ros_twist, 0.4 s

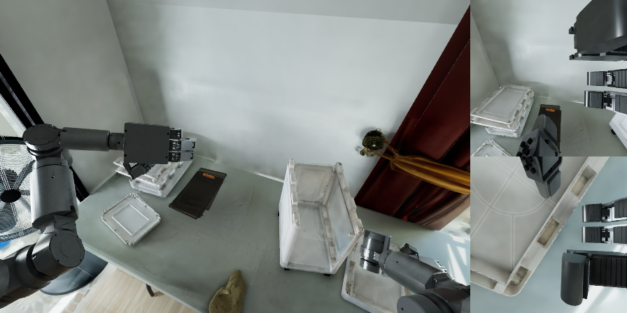R 366 -620 57, 11 10 -99, 48 87 14, 45, tips -61 -64 139, -69 -115 136, -46 -134 135, -6 -90 64. L 570 199 473, 69 21 -69, 42 -90 14, 59, tips -58 78 133, -67 141 127, -47 171 130, -11 105 32. Base. Head 0 41. Camera 54 0 898, 76 0 -65, 0 -100 0

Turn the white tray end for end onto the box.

right_twist: {linear: {x: -0.002, y: 0.001, z: -0.028}, angular: {x: -0.01, y: 0.01, z: 0.00}}
right_gripper: {position: 0.048}
right_thumb: {thumb_x: 0.000, thumb_y: 0.000, thumb_z: 0.000}
right_index: {index_x: 0.000, index_y: 0.000, index_z: 0.000}
right_middle: {middle_x: 0.000, middle_y: 0.000, middle_z: 0.000}
right_ring: {ring_x: 0.000, ring_y: 0.000, ring_z: 0.000}
left_twist: {linear: {x: -0.001, y: 0.000, z: 0.000}, angular: {x: 0.00, y: 0.00, z: 0.00}}
left_gripper: {position: 0.062}
left_thumb: {thumb_x: 0.000, thumb_y: 0.000, thumb_z: 0.000}
left_index: {index_x: 0.000, index_y: 0.000, index_z: 0.000}
left_middle: {middle_x: 0.000, middle_y: 0.000, middle_z: 0.000}
left_ring: {ring_x: 0.000, ring_y: 0.000, ring_z: 0.000}
cmd_vel: {linear: {x: 0.000, y: 0.000}, angular: {z: 0.000}}
head: {pan: 0.00, tilt: 0.00}
